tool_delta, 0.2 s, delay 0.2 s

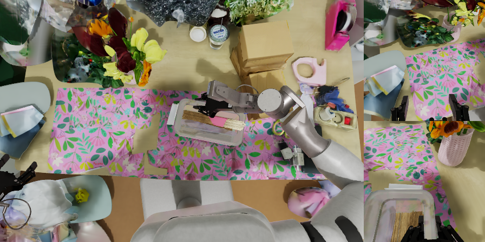R 53 873 240, -78 60 16, 20 0 98, 18. L -429 719 36, 20 59 79, 97 2 -26, 70. Camera 973, 0 98 20, 100 0 0

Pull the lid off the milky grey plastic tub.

R503498504502500499482
